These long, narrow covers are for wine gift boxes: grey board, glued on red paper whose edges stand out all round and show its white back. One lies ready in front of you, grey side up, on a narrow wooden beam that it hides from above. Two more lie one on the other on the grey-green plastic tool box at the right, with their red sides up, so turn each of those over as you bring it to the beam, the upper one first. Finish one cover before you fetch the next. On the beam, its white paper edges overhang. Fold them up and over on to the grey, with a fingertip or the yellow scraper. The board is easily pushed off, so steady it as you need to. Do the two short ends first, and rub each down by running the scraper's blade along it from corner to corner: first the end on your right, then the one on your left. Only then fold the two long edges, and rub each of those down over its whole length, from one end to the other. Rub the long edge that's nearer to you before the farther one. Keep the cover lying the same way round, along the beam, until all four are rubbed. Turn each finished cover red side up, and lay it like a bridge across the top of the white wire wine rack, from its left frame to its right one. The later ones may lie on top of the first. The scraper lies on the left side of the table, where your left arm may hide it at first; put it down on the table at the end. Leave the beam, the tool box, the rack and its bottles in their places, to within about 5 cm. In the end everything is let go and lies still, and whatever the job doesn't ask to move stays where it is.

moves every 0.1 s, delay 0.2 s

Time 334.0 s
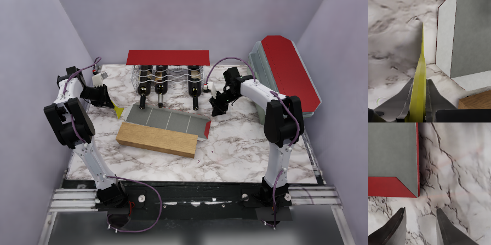C560 R533697377436576501523518596025 L410695387546581537589458481007

R494489504503498509500 L504497506503501499494
R494490502502498508500 L503497504
R494492500501498506500 L502497503
R495493499501498504500 L501497502
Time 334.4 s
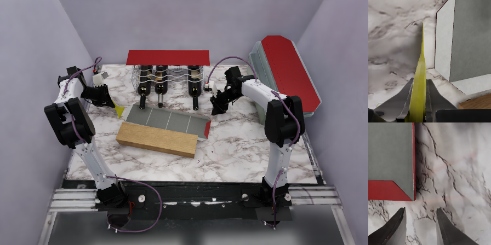C560 R533696379431573502522517596025 L411695388547580539588458479007

R497494499 L500497501
R499496500 L499497501
R500497500 L499498501
R501497500 L499498500
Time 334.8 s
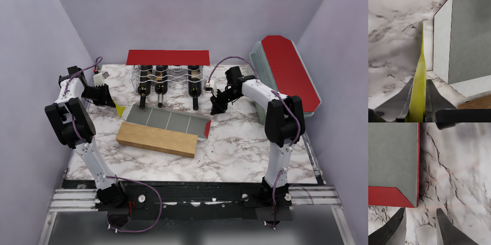C560 R531695378428570501519518597025 L411695388547579539588458478007

R501497500 L499498500
R501497501 L499498500
R501497500 L499498500
R501497500 L499498500
R501497500 L499498500
R501497500
R501497500
R501498500
R501498500
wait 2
